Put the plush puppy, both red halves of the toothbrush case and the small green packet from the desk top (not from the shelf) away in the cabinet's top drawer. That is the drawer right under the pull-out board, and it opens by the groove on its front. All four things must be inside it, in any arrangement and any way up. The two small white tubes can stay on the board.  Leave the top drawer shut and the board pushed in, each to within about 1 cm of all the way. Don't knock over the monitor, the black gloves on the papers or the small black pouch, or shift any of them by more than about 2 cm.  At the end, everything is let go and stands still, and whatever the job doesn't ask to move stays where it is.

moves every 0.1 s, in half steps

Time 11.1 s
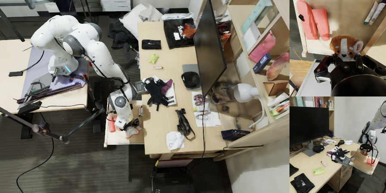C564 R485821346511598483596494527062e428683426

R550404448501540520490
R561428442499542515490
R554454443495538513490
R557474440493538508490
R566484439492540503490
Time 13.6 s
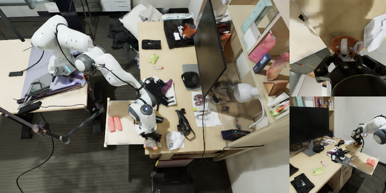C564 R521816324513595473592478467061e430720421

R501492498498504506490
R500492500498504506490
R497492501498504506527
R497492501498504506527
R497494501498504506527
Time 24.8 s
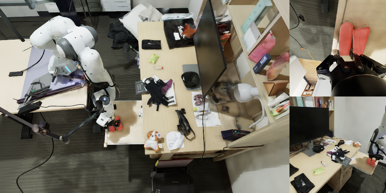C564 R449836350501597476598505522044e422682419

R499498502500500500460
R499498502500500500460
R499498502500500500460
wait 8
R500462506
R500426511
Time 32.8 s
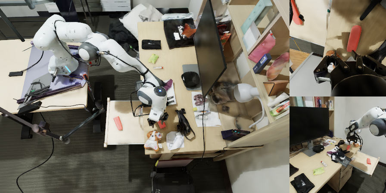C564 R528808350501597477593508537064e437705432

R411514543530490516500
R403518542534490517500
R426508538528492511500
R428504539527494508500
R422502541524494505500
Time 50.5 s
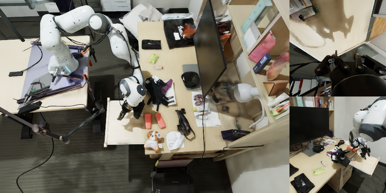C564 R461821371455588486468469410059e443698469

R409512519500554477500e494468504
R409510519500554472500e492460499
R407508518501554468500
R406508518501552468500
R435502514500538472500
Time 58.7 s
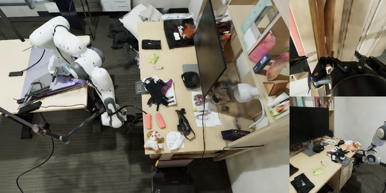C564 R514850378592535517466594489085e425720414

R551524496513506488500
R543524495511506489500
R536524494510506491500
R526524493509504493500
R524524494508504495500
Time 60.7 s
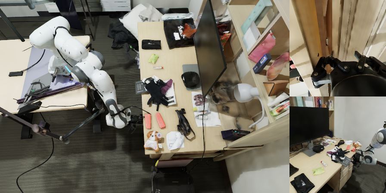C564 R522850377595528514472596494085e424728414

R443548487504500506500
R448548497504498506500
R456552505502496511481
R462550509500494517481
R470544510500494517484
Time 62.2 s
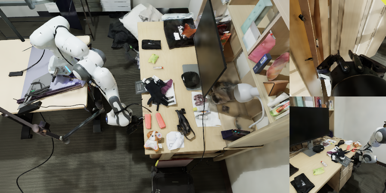C564 R518858375587547512453588491042e426726416

R493518502505498504500
R492518503506498502500
R494516504506498502500
R496516500
R496514499
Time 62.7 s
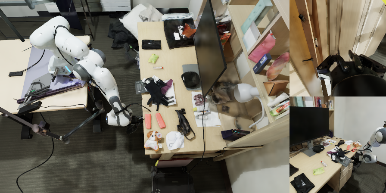C564 R518859376586549514452587492042e426726416

R499512497
R501508498
R503504499
hold
hold
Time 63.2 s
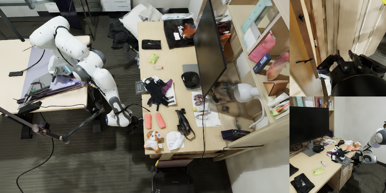C564 R517860376586548514452588492042e426728416

hold
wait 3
R507498503
R514498503
R516498504
R516500502
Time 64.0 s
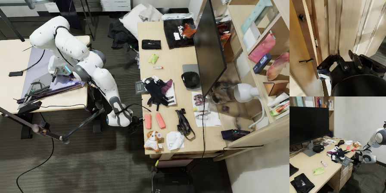C564 R519859376587547514453588493042e426728416

R518504503
R518506503
R518508503
R518508505
R513508505
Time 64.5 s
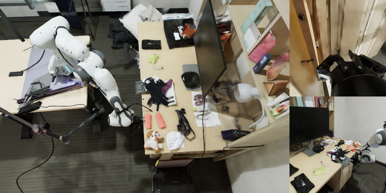C564 R522859375587547514454588493042e426730417

R509508505
R507508505
R507506505
R505506504
R505504504
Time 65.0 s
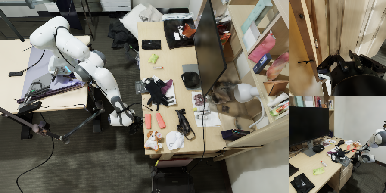C564 R522860376587548514453588493042e426731417

R505500504
R504500501
R504498501
R504504501
R504508501
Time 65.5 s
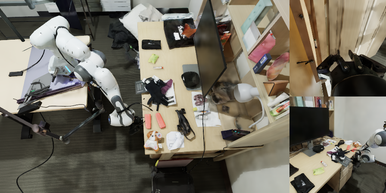C564 R522860376586549514452587492042e426731418

R497518501
R491526501
R482536502
R474546501
R463552501
R452558501
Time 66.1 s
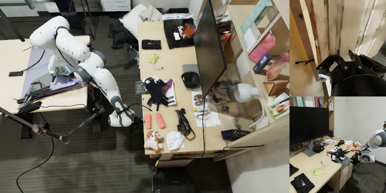C564 R522860376587547515454589493042e426732417

R434558501
R416558500498502506500
R391558499497502507500
R366556498496502509500
R342556498496500511500
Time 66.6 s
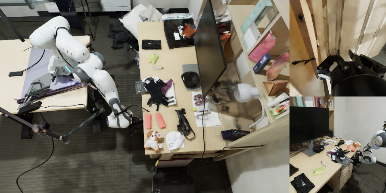C564 R519860375589543516458590493042e424732416

R353556498495502513500e471472457
R342556498496500516500e469468456
R361556499495500518500
R368556499495500518500
R355556499495500518500
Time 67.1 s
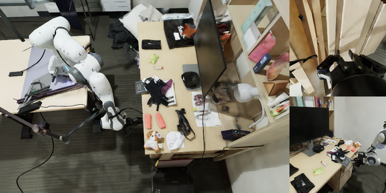C564 R508860375589542519459591492042e421728411

R370556500495500518500
R351556497494498517500
R368556499494500517500
R353554498493498519500
R370554500495500519500
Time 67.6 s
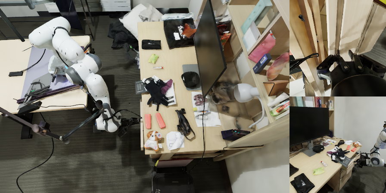C564 R499860375588542521459591491042e419726408

R380554500493500519500
R366554498493498519500
R347554498493496519500
R357554499494498517500e465492468
R344554499494498517500e458492463
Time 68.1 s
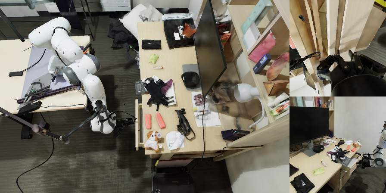C564 R489860375587543525458590489042e417723406

R368554499494500517500
R385554499494502517500
R374554499494502517500
R357554499494500517500
R368554499494500517500
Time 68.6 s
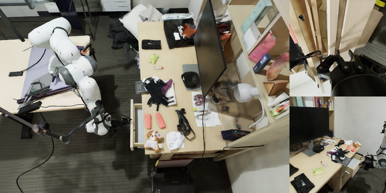C564 R479860374586544527458590488042e413721402

R353554500492498516500
R370554500492500516500
R359554500492498516500
R353554498491498518500
R351554499491498518500
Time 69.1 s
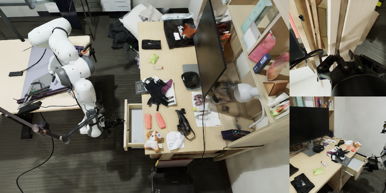C564 R466860374585544530458590486042e410720400

R355554499491498518500e459504474
R376554500492500516500e462506477
R387554500492502516500
R397554500492502516500
R404554500492502516500
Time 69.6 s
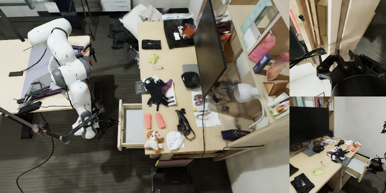C564 R456860373583545533458589485042e406720397

R408554501492502516500
R410554500490502515500
R410554500490502515500
R410554500490502515500
R410554500491502514500
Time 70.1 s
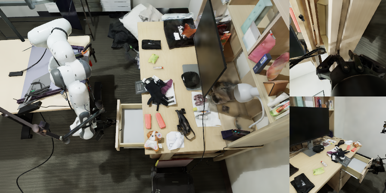C564 R452860373582545534458589484042e405719396

R416554502492504514500
R423554501492504514500
R429554501492504514500
R433554502491504514500e478512490
R433554502491504514500e480512490
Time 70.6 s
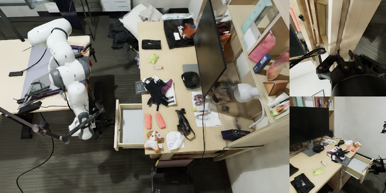C564 R450860373582545535458589484042e404719396

R434554501491506514500
R437554502491506514500
R439554503491506514500
R439554503491506514500
R439554503491506514500
R465520502491506514500
R490488503491506514500
R476482502491506514500
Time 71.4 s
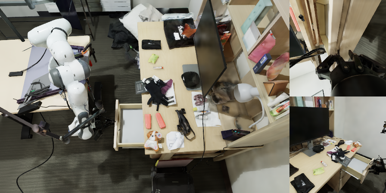C564 R449860373581547534456588483042e404718396

R461476502491506512500
R445484505495506507500
R429490512497506501500
R434516526497494501500
R448540540498482499500
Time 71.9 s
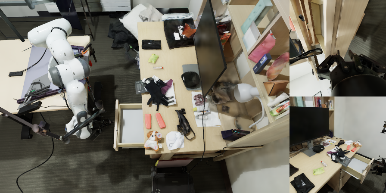C564 R442862373577554534449584481042e404717396

R463562548498474499500
R479558539499478497500
R481568540496472499500
R479574543495466502500
R480568542495466502500e495560509
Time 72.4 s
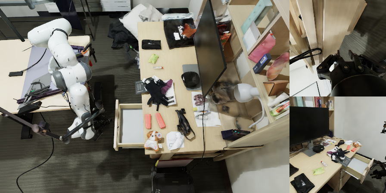C564 R438874379568557546450582472042e405726397

R482550547490462509500e514528514
R486530548488460515500
R494498551484460520500
R499472553482458525500
R498442557480460529500
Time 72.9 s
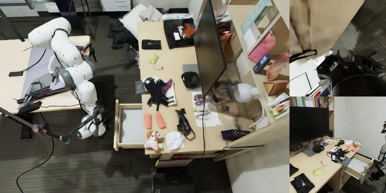C564 R438881385546570554450571451042e413728404

R493418559480460531500
R486394561479462528500
R479378561477462526500
R468358556479462516500
R459346551480460507500
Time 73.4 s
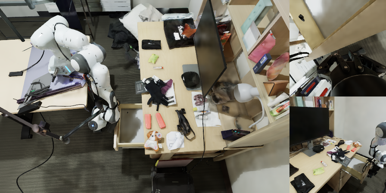C564 R441868389518586548456551426042e429710418

R455376545489472500500
R461376541492470493500e492362531
R465376536492464486500
R484376532491456484500
R503374531489452483500
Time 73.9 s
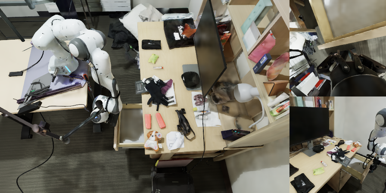C564 R442849388510591541477542412042e431692427

R523382536490448486526
R532394540490446488526
R537406538489444489524
R535416531491444490514
R534426524493444491506
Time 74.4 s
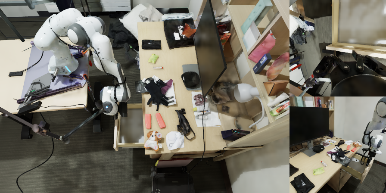C564 R456833388503595532511531406068e432679438

R531432514493446491500
R535438503495444492500
R538444495495444492500
R540448490497444492500
R540452485497444492500
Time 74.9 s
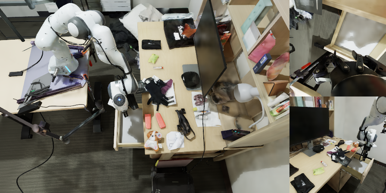C564 R471822384498598522544521412068e432675444

R539456483498442493500
R538460480500442494500
R536462477502442494500
R537466476501442496500
R535470475503442497500
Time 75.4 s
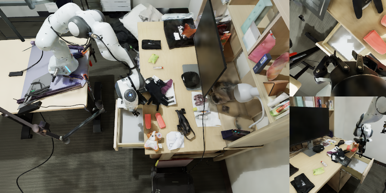C564 R487813377498599512572510432068e432675445

R536476473503442499500
R535480470504442500500
R535482469504442501500
R535484464504442501500
R536484460504440500500
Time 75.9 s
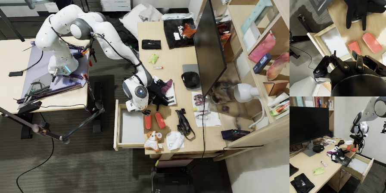C564 R502805371498600504592503461068e434678444

R531488463504444500500
R524492466506450500500
R515496471507458503500
R496504481509470504500
R490508486511476504500
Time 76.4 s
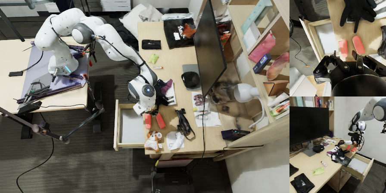C564 R513800365501600498599499486068e435683441

R483510487511478506500
R483508487511478506500
R481508488511480506500
R478508490511482504500
R476508491513484505500
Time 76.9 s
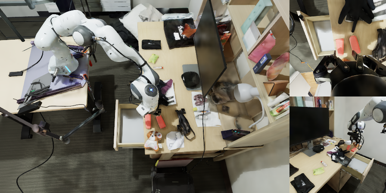C564 R517799362502600496600498496068e435685440

R473510492512484507500
R474508490512484507500
R471512493512488507500
R465514495512490507500
R462516498512494507500
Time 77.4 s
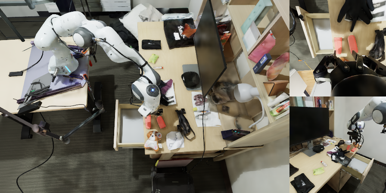C564 R519798361502600495600498501068e435687438

R460516500512494507500
R458516499512496507500
R458514499512496507500
R464512499511496504500
R474506501509498504500
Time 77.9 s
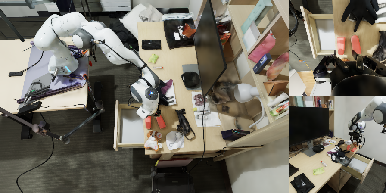C564 R515800360500600500600500503068e435687436

R487502506
R497496507
R503494508
R504492506
R501494503
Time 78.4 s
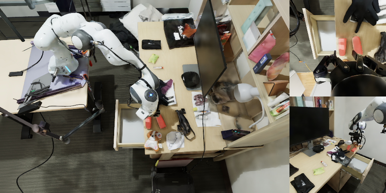C564 R514800361499600502600501504068e434687435

R497496501
R497498501
hold
hold
hold
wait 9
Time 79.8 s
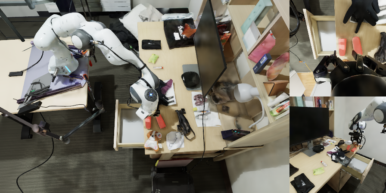C564 R514800361499600502600501503068e434687436

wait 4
R501528498498498499500
R501552498
R503552497
R509562493497496497500
R514564492498496495500
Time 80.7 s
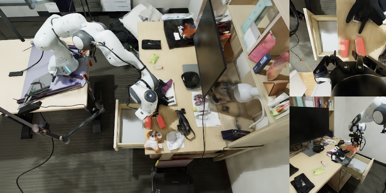C564 R512805362497600502600503503068e435689436

R515564493498496495500
R518552492500496494500
R521546491500496494500
R525540490501496492500
R528538489501496492500
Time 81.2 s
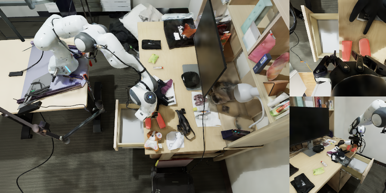C564 R511812363496600501600504504068e436692436

R528536489501498492500
R526536487501498492500
R526536487502498490500
R526536487502498490500
R528532487502498490500
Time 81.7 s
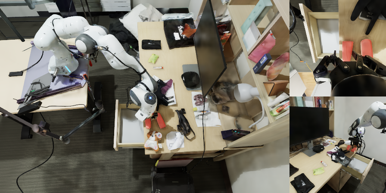C564 R511815363495600500600505504068e436694435

R528530489502498490500
R528524489502498490500
R528522489502498490500
R528520489502498490500
R528520489502498490500
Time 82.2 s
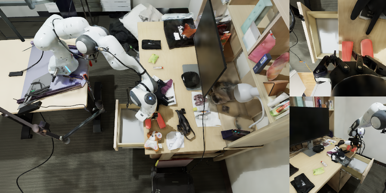C564 R512817362496600500600504504068e436696435

R523516490503498493500
R518510492502498494500
R513504494
R509498499
R504496501
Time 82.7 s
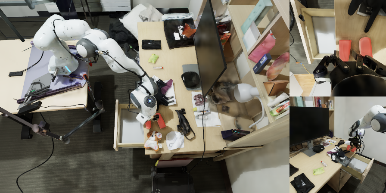C564 R514819361500600501600500505068e436699433

R500496504
R496498505
R494500504
R494500504
R494500504
R494500504
R494500504
R494500504
R494498504
R494498504
R495498502
R497498503
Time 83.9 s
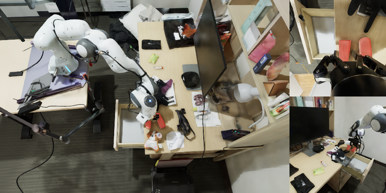C564 R514819361500600501600500505068e436699433

R497496503
R499496502
R497496501
R497496501
R498496499
R498496499500500500460
R498496499500500500460
R498496499500500500460
R498496499500500500460
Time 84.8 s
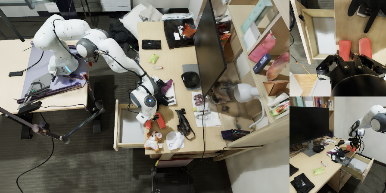C564 R514819361500600502600500505043e436699433

R498498499500500500460
R498500499500500500461
R500500500500500500461
R500500500500500500461
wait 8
R500466500
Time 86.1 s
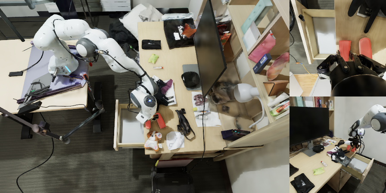C564 R514818361500600502600500505040e436697433

R498430499498498499490
R470430501495484502490
R438442504493468506490
R412480507490458509490
R398508504486452510490
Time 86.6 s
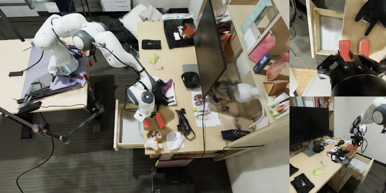C564 R507809361498600499598502519040e435688436

R422518503487464506490
R425524506487462506490
R429524507488456504490
R432526511488450504490
R435528518489446502490
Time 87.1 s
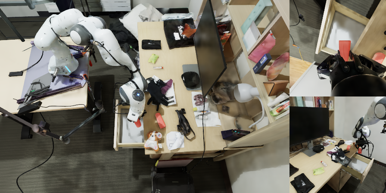C564 R492815362494600493590508544040e433681439

R447530527492444499490
R457532535494442498490
R468532539497442497490
R477532538500442496490
R485532539502442494490
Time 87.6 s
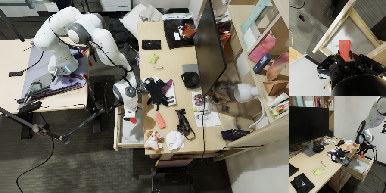C564 R482823369495599491569510572040e431678439

R491532540504442495490
R498532540505444493490
R502532541505444493490
R505532543505444491490
R507534543505444491490
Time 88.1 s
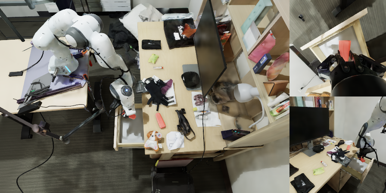C564 R478831379497600496540505591040e429678434

R509540544505444491490
R510546542505444491490
R513564535505452491490
R516582525504458491490
R520590516502466490490
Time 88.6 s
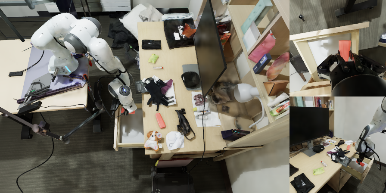C564 R475840389498600501510499599040e428681429

R525600503499478491490
R533606493497488490490
R540608485497494490490
R541590481497496490490
R542582480498498489490
